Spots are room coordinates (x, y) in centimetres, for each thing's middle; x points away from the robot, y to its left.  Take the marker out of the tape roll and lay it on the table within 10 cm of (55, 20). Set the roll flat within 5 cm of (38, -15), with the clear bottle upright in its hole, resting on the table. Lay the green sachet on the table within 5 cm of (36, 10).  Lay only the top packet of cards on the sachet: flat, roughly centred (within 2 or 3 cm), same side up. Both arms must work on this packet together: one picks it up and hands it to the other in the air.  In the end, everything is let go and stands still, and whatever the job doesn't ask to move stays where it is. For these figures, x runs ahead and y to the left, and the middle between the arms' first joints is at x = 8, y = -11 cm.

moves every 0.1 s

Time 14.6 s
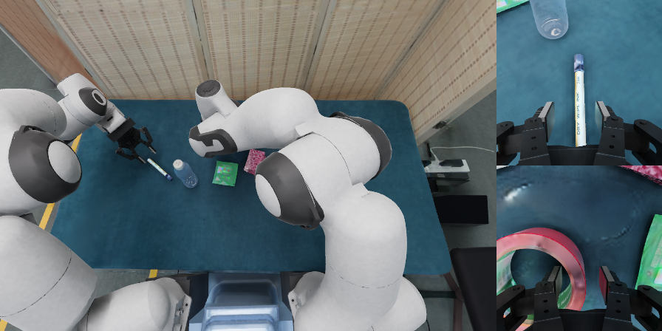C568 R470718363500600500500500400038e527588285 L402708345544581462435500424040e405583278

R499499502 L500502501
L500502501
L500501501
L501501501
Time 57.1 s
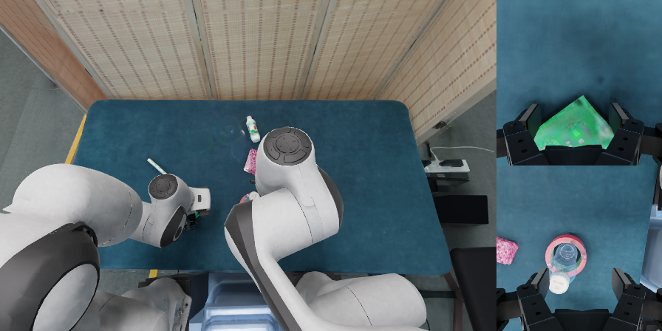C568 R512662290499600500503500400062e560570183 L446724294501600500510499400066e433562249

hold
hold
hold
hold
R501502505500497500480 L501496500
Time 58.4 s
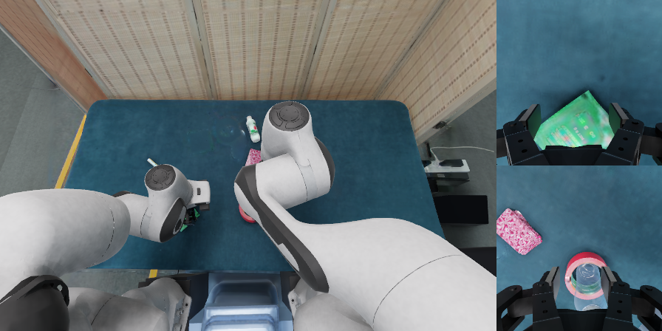C568 R515674313500600501552501415042e552559212 L447714296501600499511499401066e431559236

R478564563498459500500 L496497492
R470569558499458500500 L496498493
R465572553499458500500 L496498494
R464568546500462500500 L497498495
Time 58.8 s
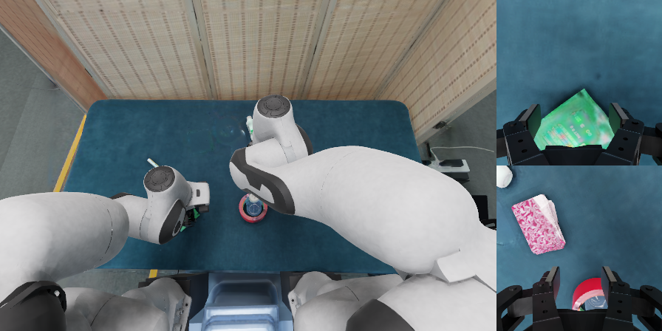C568 R510689327500600500579500439042e546558237 L447714295501600498511498401066e430559235

R466564542500466500500 L497498497
R473549533501474500500 L498498499
R479536526501481500500 L498499501
R485521518501488500500
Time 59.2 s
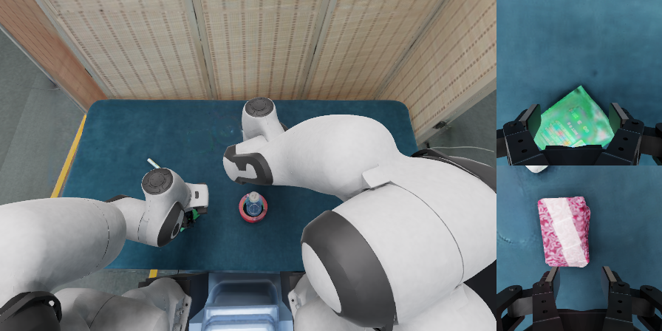C568 R503706336500600498594499466042e539565258 L446714294500600499510499401066e430558233

R489510511502493500500
R491504507502496500500
R493502504503498500500
R493502502
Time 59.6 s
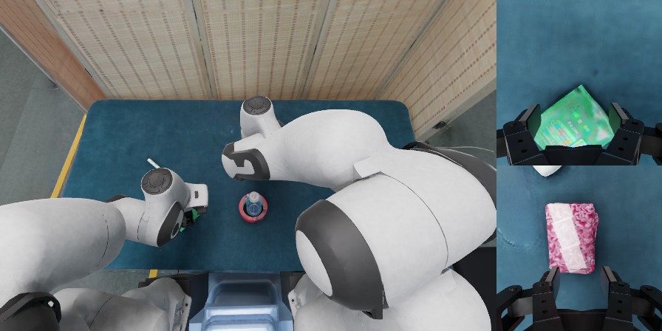C568 R502707338500600498595499469042e538566261 L446714294500600499510499401066e430558233

R494502501
R495503501
R498503501
R501503501
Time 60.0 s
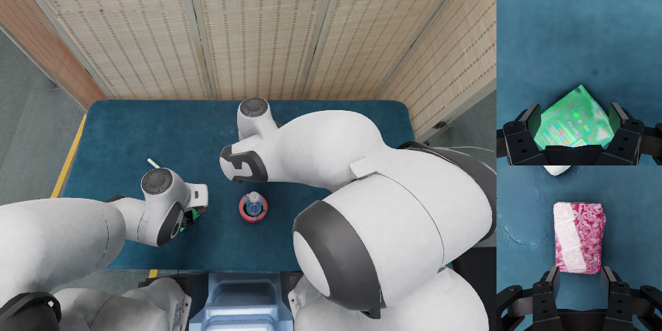C568 R500707339500600500596500471042e537566261 L446714294500600499510499401066e430558233

R502502500
hold
hold
hold
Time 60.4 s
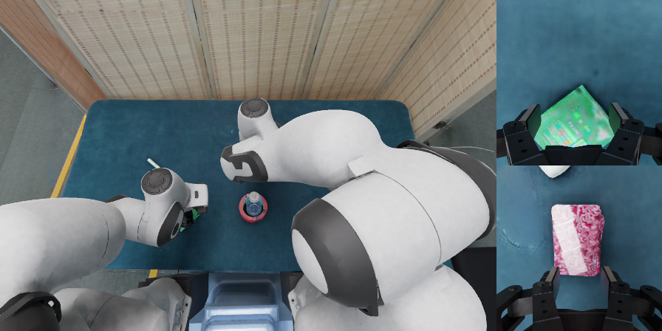C568 R501708339500600500595500470042e537567261 L446714294501600500510500401066e430558233

hold
hold
hold
hold
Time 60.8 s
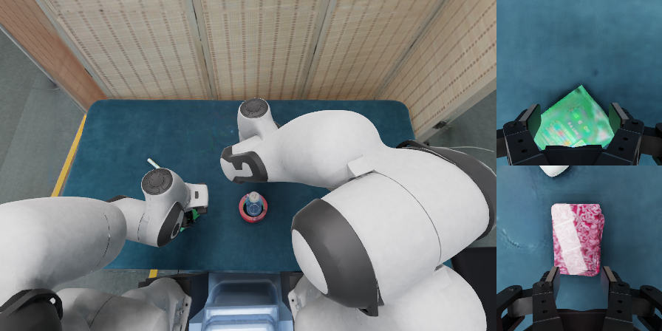C568 R501708339500600500595500470042e537567262 L446714294501600500510499401066e430558233

hold
R500498500
R502502508
R503507517
R505513527
R504518534
R504521536
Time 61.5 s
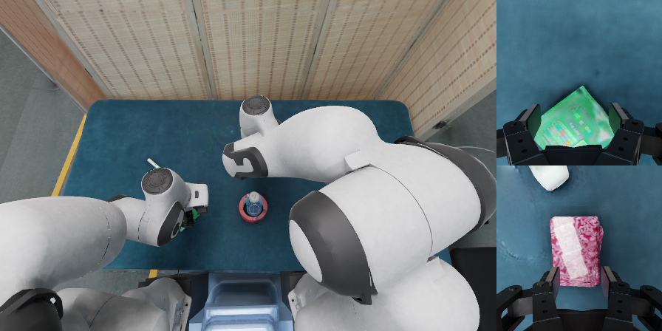C568 R502710343501600501595500469042e536568264 L446714294501600500510500401066e430558234

R503521534
R502517526
R501517519
R500516514
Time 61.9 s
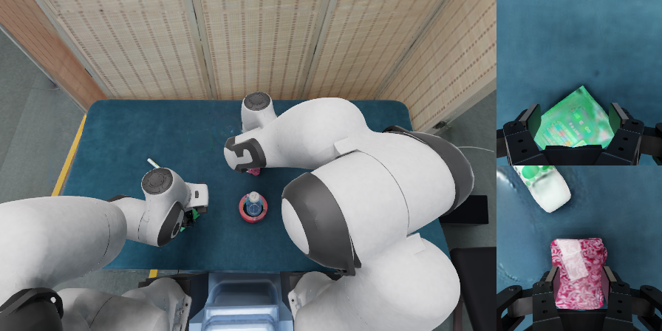C568 R503714348501600501595499468042e535572270 L446714294501600500510500401066e430558234

R499516512
R500515511
R500512510
R501511509
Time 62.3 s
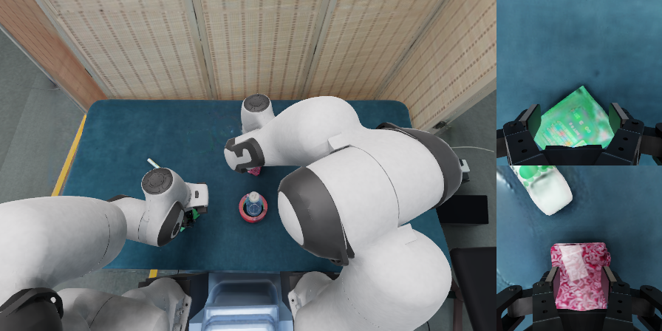C568 R503717349501600500595499468042e534574272 L446714294501600500510500401066e430558234

R501509509
R501508509
R500508508
R500508508
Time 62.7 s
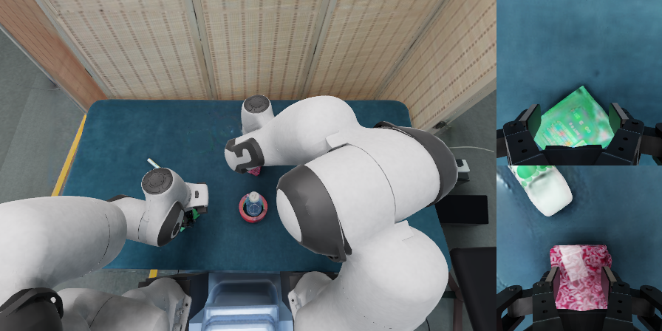C568 R503718349501600500595499468042e534574273 L446714294501600500510500401066e430558234

R500508508
R501508508
R501507508
R501506508
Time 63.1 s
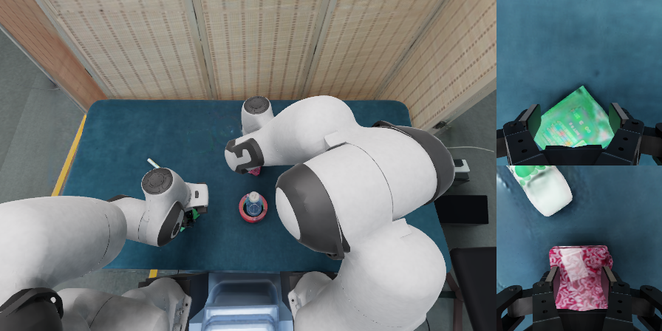C568 R503719349501600500595499469042e534575274 L446714294501600500510500401066e430558234

R501505508
R500505508
R500505507
R500505505
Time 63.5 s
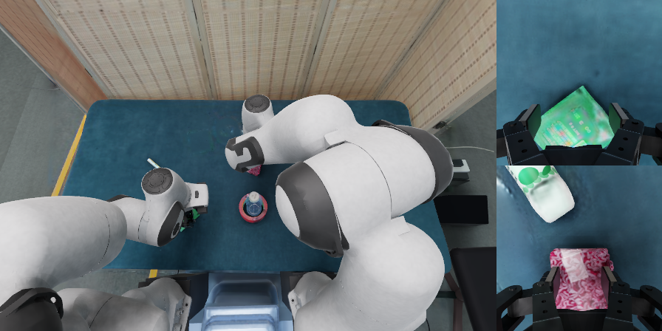C568 R503719351501600501595500470042e534575275 L446714294501600500510500401066e430558234

R500505502
R500505500
R499505499
R499505498
R499505498
R499505498
R499505498
R499505498
R499505498
R499505498
R499502498
R499499498
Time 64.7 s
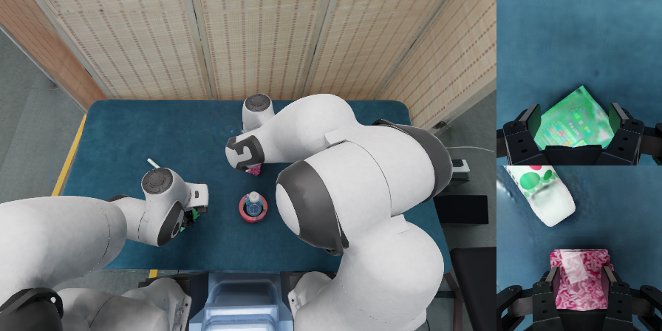C568 R504719352500600501595500470042e534576275 L446714294501600499510499401066e430558234

R499499498498500500530
R499499498498500500530
R499499497498500500527
R498498496498500500518
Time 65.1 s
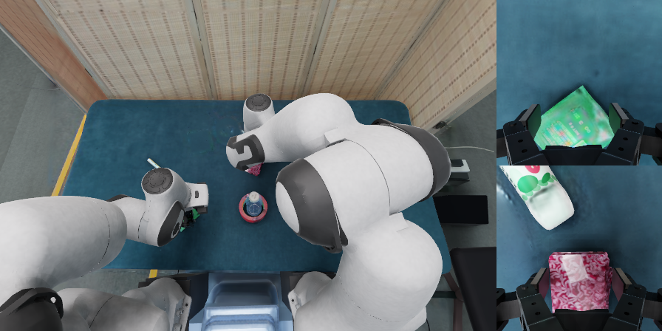C568 R504720352500600501595500470067e534576276 L446714294501600499510499401066e430558234

R498497496498500500509
R498496496
R498496497
R499496497
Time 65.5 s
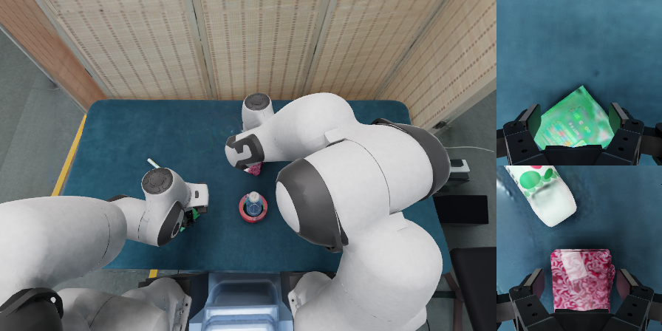C568 R503720352500600499596499470071e534576276 L446714294501600499510499401066e430558234

R500497498
R501497498
R501497498
R501497498
R500499498
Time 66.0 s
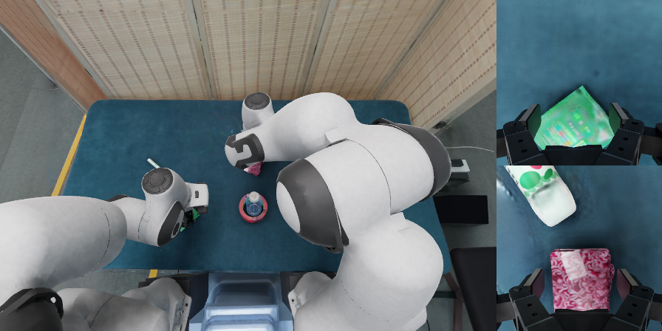C568 R503720352501600499595499470071e534576276 L446714294501600499510499401066e430558234

R500501498
R500503498
R500505498
R500506498
R500508498
R500508498
R500508498
R500507498
R500507498
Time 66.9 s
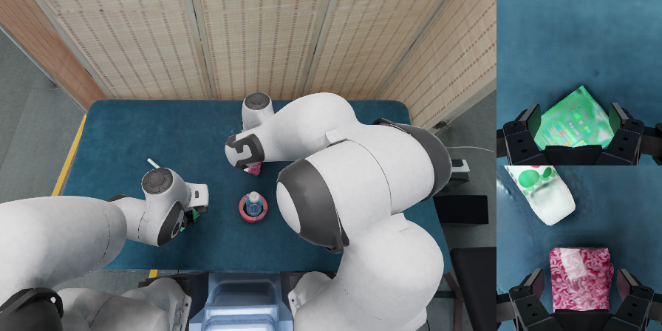C568 R504720351501600499595499470071e534576276 L446714294500600499510499401066e430558234

R499507499
R499505500
R499504502
R498502502
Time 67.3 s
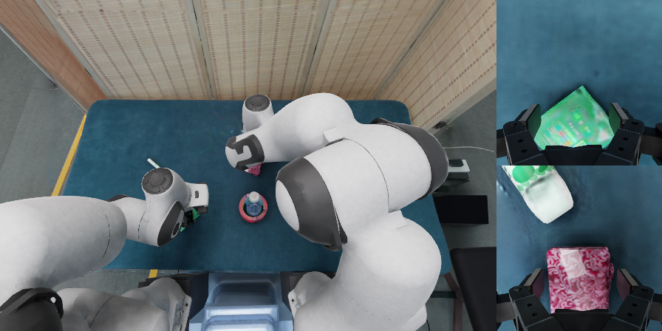C568 R504721351501600498595499470071e534577276 L446714294500600499510499401066e430558234

R499500502
hold
hold
hold
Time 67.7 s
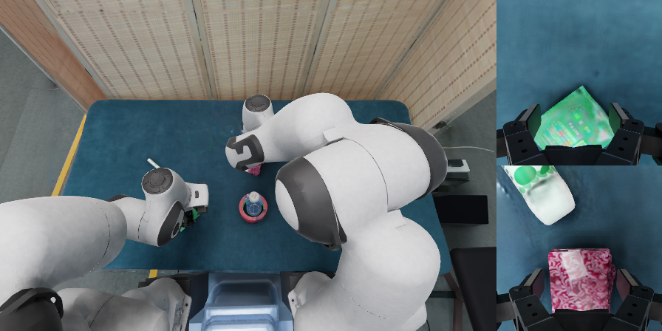C568 R503722351500600499595500470071e534577277 L446714294500600499510499401066e430558234

hold
R500499500500500500469
R500499500500500500469
R500499500500500500471
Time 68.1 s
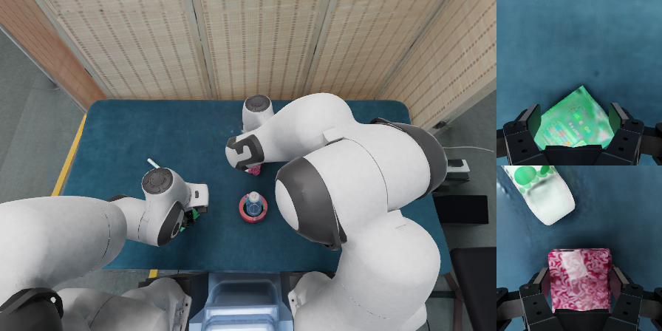C568 R503722351500600499595500470056e534577277 L446714294500600499510499401066e430558234

R500499500500500500481
R500500500500500500486
R500500500500500500486
R500500500500500500486
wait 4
R500494500
R500489500
R500474500
R500460499
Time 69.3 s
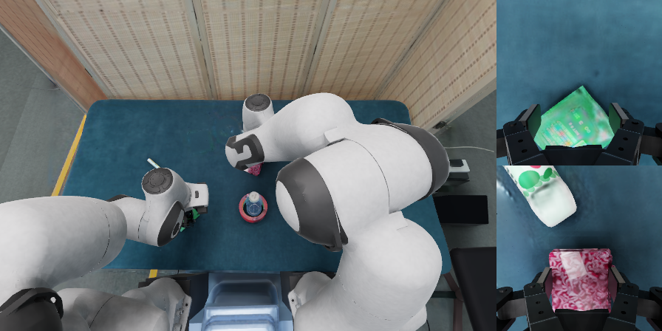C568 R503720352500600500595500470053e534576275 L446714294500600499510499401066e430558234

R501456498
R501457496
R502469494
R503482492
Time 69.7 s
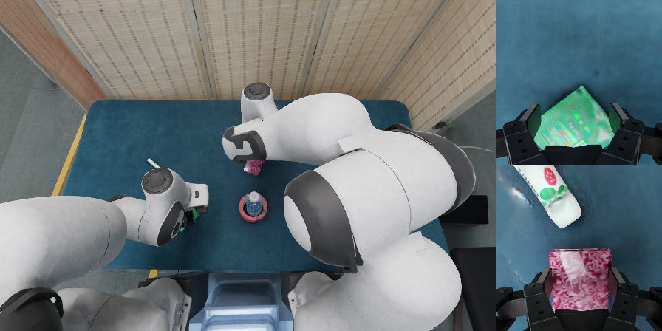C568 R502709354500600501595501469053e536572270 L446714294500600499510499401066e430558234

R504492491
R504497491
R504497492
R504496493
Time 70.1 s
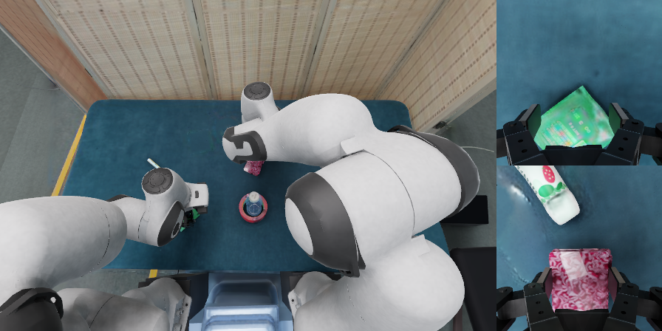C568 R503709352500600500595500469053e536571269 L446714294500600499510499401066e430558234

R503495495
R503495497
R502496498
R501498499
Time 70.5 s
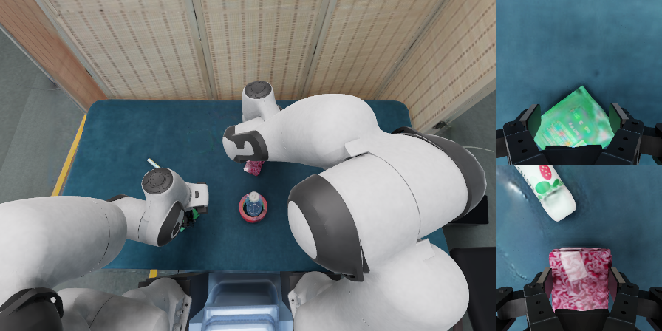C568 R503707351500600499595500470053e537570268 L446714294500600499510499401066e430558234

hold
hold
hold
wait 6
R496500497500503500490 L500496501501500498514
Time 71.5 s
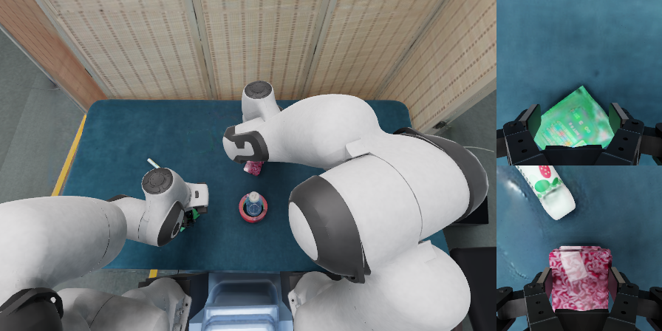C568 R503707351500600499595500470053e537570268 L446714294501600499510499401068e430558233

R493500493500506500490 L499493502501500495514
R484497482501514500490 L497484505501501487510
R475494471501521500490 L495475506502503480500
R464489458501530500490 L493464510503505471500
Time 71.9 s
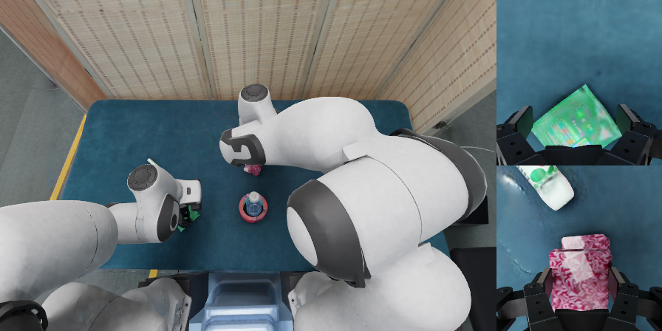C568 R499707347500600498591499458053e536569266 L445710296512599499511498401080e426558229

R457485448502536500490 L493455513505505465500
R454482443502540499490 L494448516506506461500
R454481441502542499490 L495445517508505459500
R455481441502543500490 L496449517508505462500
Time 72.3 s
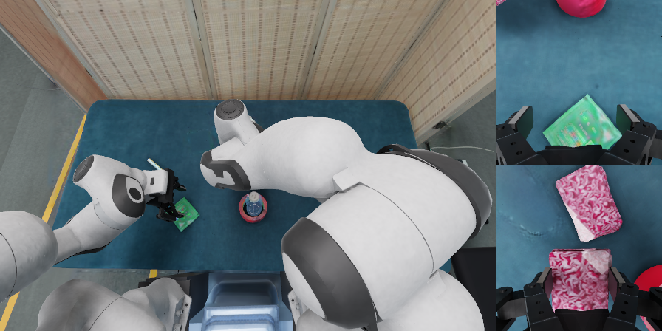C568 R485704332500600498569498427053e533566258 L443697299548588498506495400080e414559218

R457482442502543500490 L495455517508504466500
R459483442502543500490 L494468515507503475500
R459483442501543500490 L494479513506502483500
R463484447501540500490 L495490510504501491500
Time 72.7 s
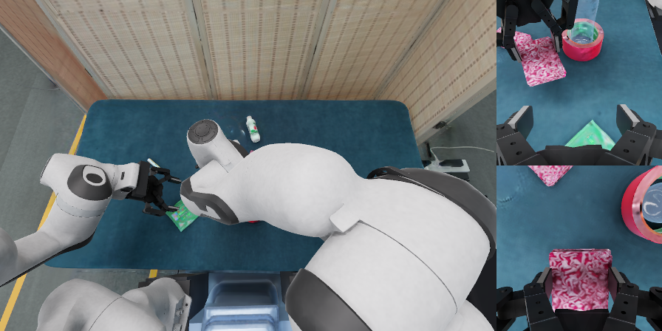C568 R470700315499600499533499406053e532563249 L442686301569572500503497400080e408560214

R467485452501536499490 L496498508503500496500
R477488465501528499490 L496502507
R485491476501521499490 L496504506e510497512
R494494487501513499490 L496505506e510497512
